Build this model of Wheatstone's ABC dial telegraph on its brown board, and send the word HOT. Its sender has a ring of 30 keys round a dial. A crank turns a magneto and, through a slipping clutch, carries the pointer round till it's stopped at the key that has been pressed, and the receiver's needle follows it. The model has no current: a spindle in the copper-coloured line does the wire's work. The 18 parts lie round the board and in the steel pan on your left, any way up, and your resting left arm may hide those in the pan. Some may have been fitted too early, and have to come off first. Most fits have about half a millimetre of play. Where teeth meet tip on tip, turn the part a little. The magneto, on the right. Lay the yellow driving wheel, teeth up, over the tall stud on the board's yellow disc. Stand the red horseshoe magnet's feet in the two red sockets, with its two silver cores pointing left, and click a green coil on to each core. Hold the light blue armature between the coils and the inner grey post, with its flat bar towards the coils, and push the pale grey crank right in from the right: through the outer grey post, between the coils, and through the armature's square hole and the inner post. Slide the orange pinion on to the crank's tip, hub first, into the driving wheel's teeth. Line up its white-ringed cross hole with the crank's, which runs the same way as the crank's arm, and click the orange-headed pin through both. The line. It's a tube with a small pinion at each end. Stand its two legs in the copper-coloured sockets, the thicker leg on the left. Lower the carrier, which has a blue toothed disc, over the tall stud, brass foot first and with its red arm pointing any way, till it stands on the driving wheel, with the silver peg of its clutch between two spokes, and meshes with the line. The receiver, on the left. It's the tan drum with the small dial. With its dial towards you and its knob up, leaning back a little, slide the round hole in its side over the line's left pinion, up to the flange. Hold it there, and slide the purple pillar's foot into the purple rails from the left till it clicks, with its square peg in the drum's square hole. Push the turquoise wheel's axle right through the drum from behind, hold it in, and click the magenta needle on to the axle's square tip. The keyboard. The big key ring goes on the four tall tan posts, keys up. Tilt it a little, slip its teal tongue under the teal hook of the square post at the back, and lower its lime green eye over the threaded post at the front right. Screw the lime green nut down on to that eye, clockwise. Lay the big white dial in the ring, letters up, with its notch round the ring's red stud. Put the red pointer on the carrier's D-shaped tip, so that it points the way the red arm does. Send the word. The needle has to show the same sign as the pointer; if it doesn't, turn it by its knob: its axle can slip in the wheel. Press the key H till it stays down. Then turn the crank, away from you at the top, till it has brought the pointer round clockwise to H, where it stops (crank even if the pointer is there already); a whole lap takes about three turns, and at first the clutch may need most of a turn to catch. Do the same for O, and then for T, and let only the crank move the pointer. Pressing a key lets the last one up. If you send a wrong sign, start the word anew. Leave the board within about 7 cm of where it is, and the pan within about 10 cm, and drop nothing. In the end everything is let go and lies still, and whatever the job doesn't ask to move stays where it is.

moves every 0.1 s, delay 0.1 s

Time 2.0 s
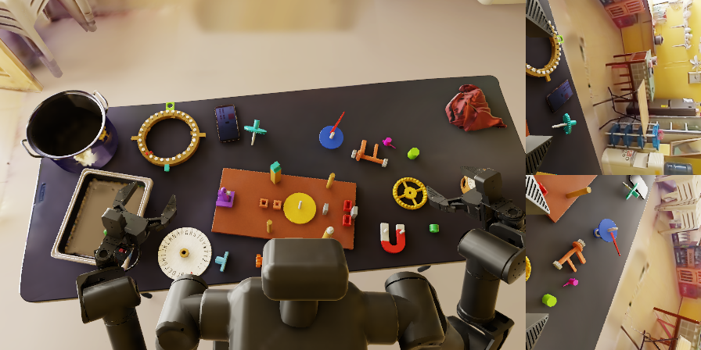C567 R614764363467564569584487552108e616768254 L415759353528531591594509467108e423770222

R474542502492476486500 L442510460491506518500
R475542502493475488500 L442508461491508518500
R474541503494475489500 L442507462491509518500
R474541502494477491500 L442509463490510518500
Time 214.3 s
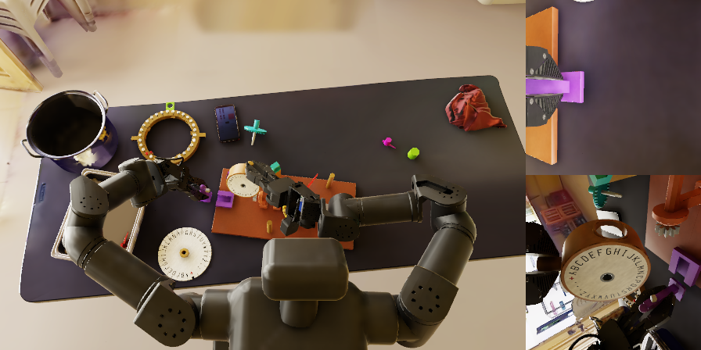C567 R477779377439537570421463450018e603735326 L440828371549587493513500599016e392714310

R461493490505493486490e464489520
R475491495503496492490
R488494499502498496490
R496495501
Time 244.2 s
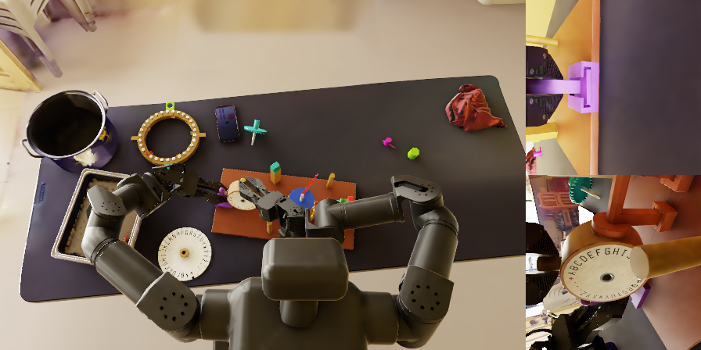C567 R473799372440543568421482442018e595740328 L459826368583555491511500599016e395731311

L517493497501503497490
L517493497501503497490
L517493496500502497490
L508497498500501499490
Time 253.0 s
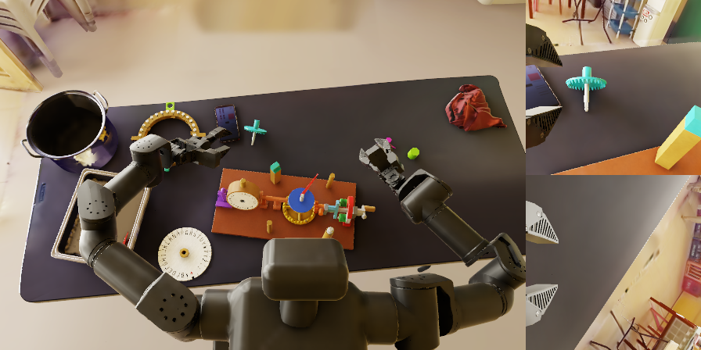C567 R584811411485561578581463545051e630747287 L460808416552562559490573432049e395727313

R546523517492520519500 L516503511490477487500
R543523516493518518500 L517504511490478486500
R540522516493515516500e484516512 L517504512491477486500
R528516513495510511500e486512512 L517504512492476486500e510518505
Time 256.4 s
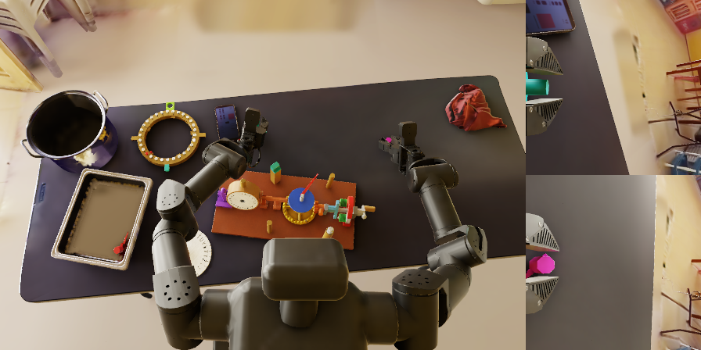C567 R606834429489571570599500515027e613757303 L484825446507561579598512482025e436754326

R501500500500500500478 L500500500500500500480
R500500500500500500481 L500500500500500500483
R500500500500500500481 L500500500500500500483
R500500500500500500481 L500500500500500500483
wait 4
R500488500 L500488500
R500475500 L500476500
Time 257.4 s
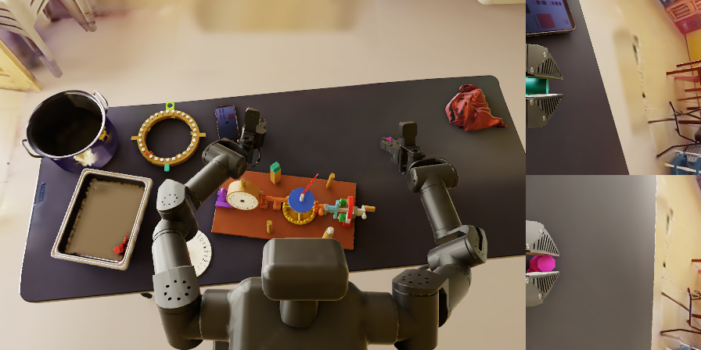C567 R606833429489571570599500515020e614757302 L484824446506561579598512482018e435753326

R493458497501499499490 L496464495495500499490
R484450492501498499490 L492461487488500499490
R467452484502496498490 L482466473481499498490
R457458476502495498490 L475476459475498497490
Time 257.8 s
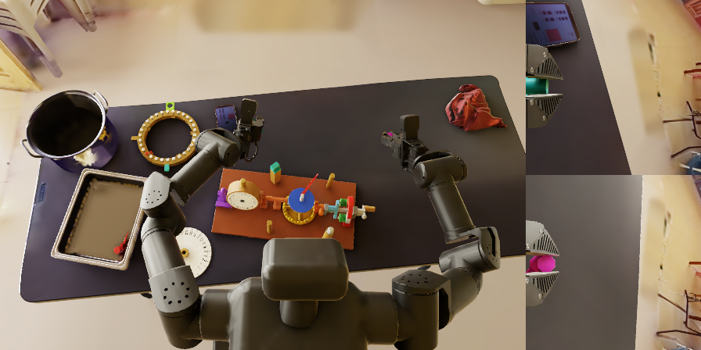C567 R601817426489571570599499517020e619754299 L481814440506572569598508482018e427746327

R447467470502493498490e503509481 L469488452473498498490
R448470469502493497490e498513484 L470492451473497498490e493489502
R443474468503492498490 L471502450472496499490e503493504
R443475469503491497490 L476509449472496498490
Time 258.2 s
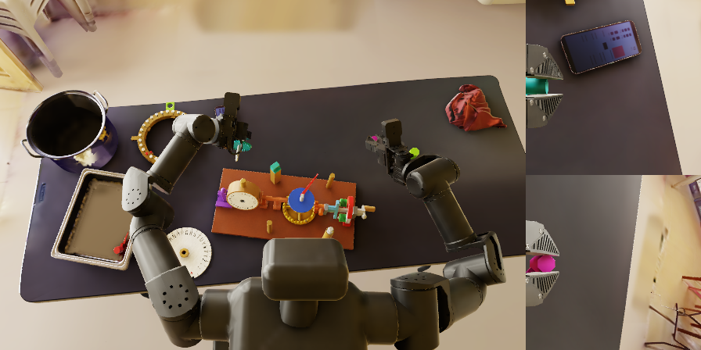C567 R582803413486570571597494525020e621756293 L470810417508594533599497484018e422738329

R442479467503490496490 L487515459477497500490
R441479468504489496490 L497519469481497501490
R440483466505488495490e486516498 L511521479489498500490
R439484466505487495490e483517500 L513520490497498500490
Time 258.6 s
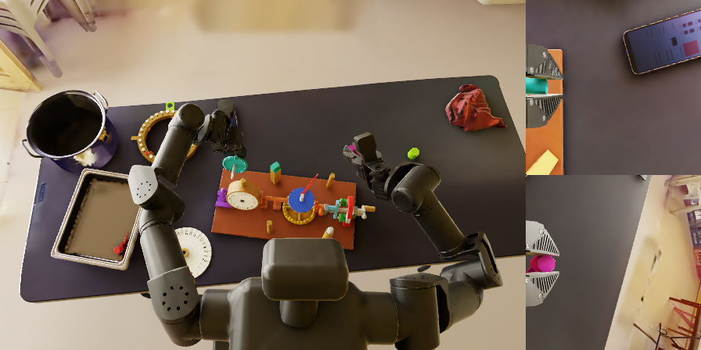C567 R559795400481567572592486538020e619759291 L467816401509600503599491490018e429736332

R438486466506486494490 L517522491
R439486467508485493490 L521521490
R438488466509483492490 L518518491
R438490466509482491490 L515516492
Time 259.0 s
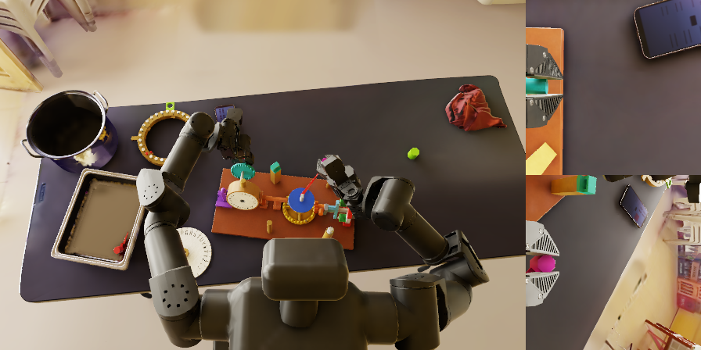C567 R536789385473562574580472553020e614764292 L474824398509600502599491491018e431741331

R437493466512480489490 L508509496e503501500
R436495466514479488490 L504504498e501497502
R438501464514478487490
R440503466516478487490
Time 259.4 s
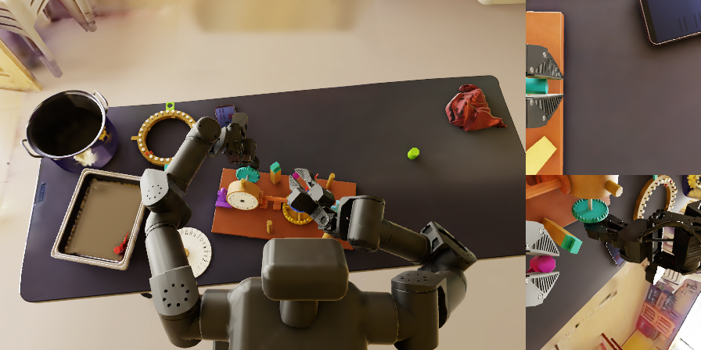C567 R512787372462553576558449564020e609764299 L477828396509600502599491491018e432742331

R445508469518479486490
R448512470518480486490
R454518474519481485490
R458520477521482485490
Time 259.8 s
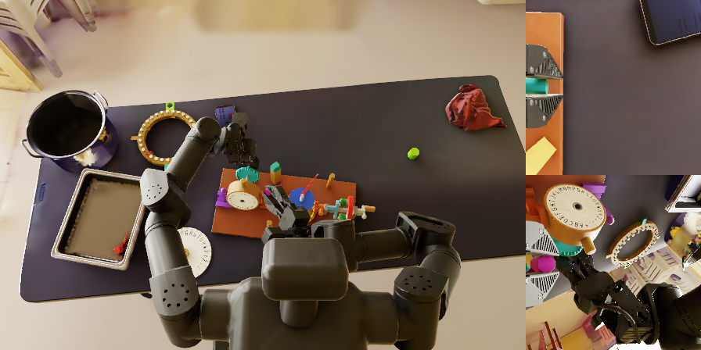C567 R491790360450541576528424559020e601760311 L477828396509600502599491491018e432742331

R463529480522484485490
R465536483522485485490
R472540487517489487490
R477538492512492491490
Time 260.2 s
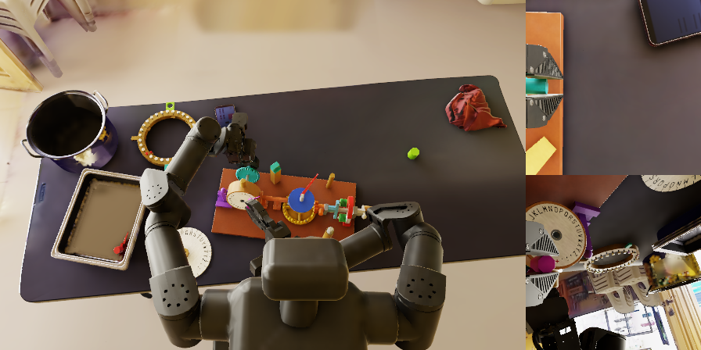C567 R477802353441528576501406535020e587757320 L477828396509600502599491491018e432742331

R480528495506496496490
R483519497e484514491
R489508497e493510492
R497504498
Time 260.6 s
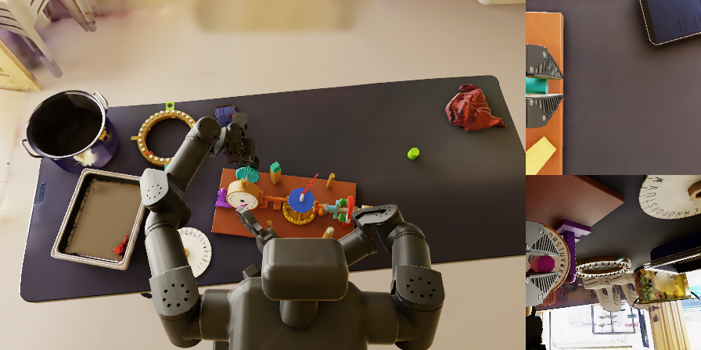C567 R470812351438525575494404527020e579761319 L477828396509600502599491491018e432742331

hold
R498499500
hold
hold
hold
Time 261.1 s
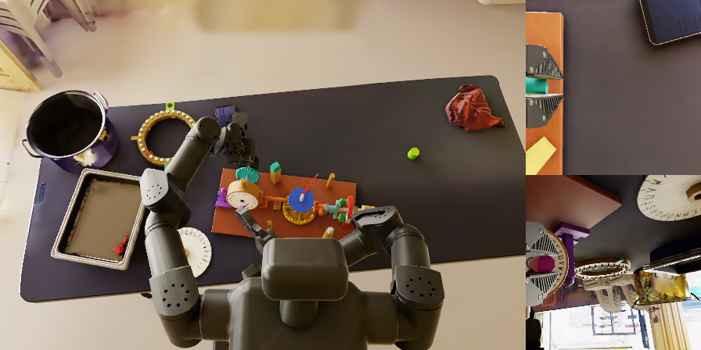C567 R469812351438525575494404527020e578762319 L477828396509600502599491491018e432742331

hold
L500498500501501501490
L500495499502502502490
L500497499
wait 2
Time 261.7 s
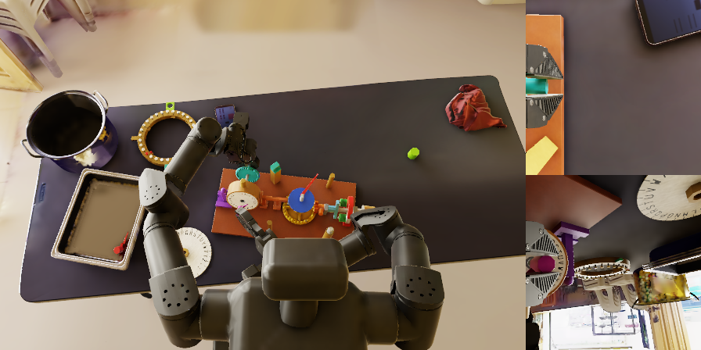C567 R469812351438525575494404527020e578762319 L477826397508600503599493489018e430742330

hold
L500501498
L500500496
L499499495
L499499495
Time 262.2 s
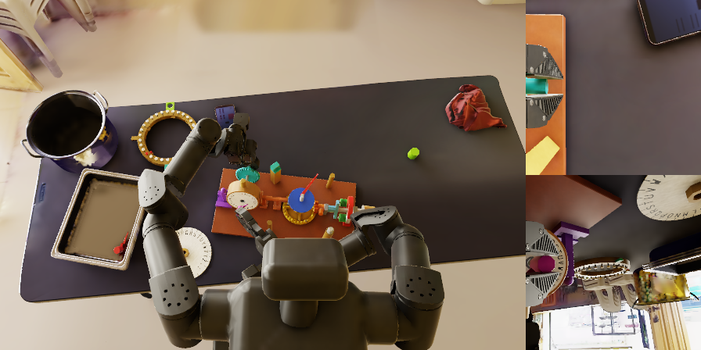C567 R469812351438525575494404527020e578762319 L477826396507600503599493489018e429743330

L499499494
L499498492
L499498490
L500498490
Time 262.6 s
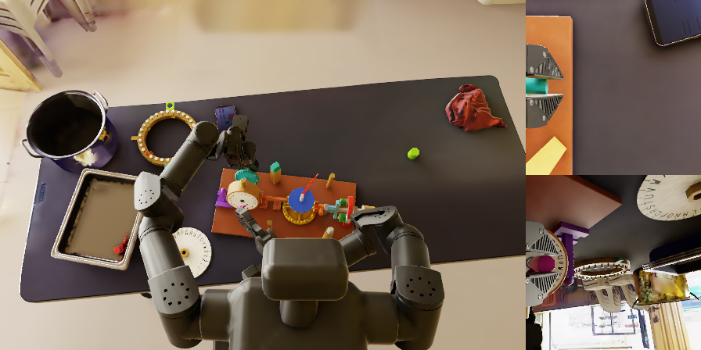C567 R469812351438525575494404527020e578762319 L477826393507600503599493489018e426744328

L500498489
L499497491
L499497491
L499497491
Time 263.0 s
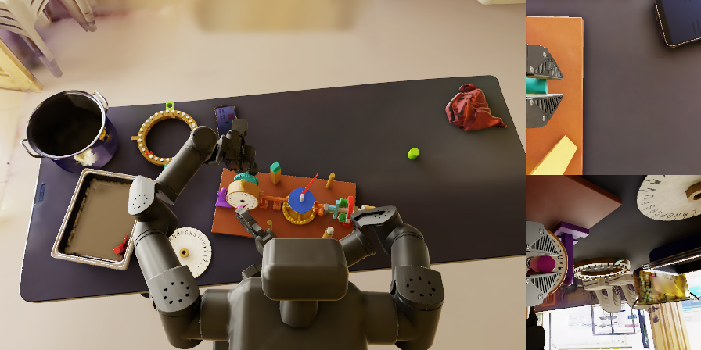C567 R469812351438525575494404527020e578762319 L476825389507600503599493489019e422746325

L500497490
L500497490
L500497490
L500497491
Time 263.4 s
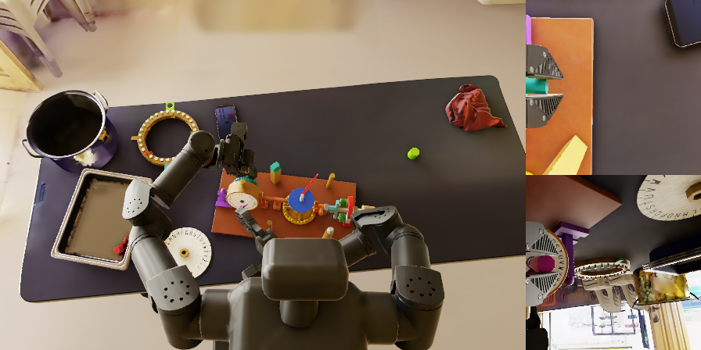C567 R469812351438525575494404527020e578762319 L476824385507600503599493489019e418747323

L499497491
L499497490e489494497
L499497490e489493497
L499497491
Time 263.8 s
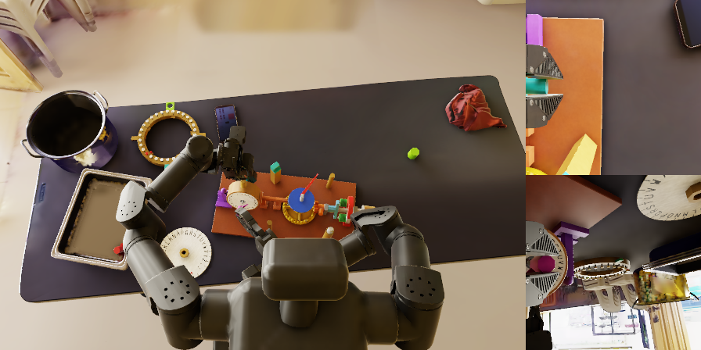C567 R469812351438525575494404527020e578762319 L476823381508600503599493490019e415747321

L500498494
L501499496
L501499498
L501500498e499495502
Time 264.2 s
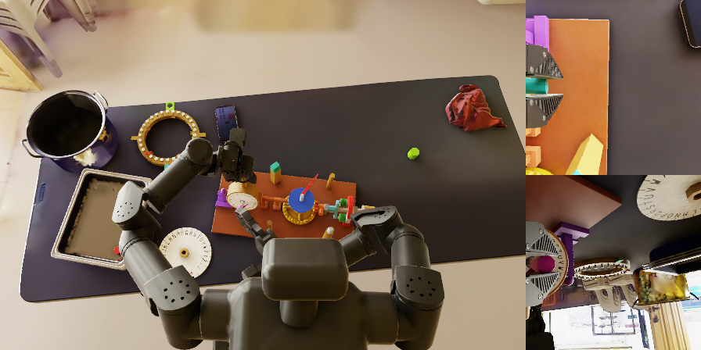C567 R469812351438525575494404527020e578762319 L475822380507600504599493489019e413746320

Le499495502
hold
hold
hold
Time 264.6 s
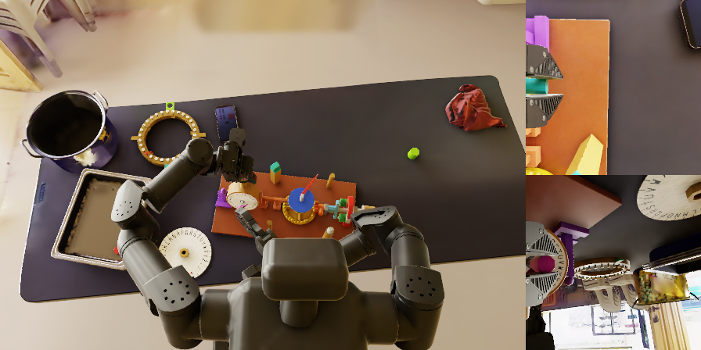C567 R469812351438525575494404527020e578762319 L475822379507600504599493489019e412745320

hold
R500501501502500500490
R500502501503500501490
R501504501503499501490
R501504501
R501502502
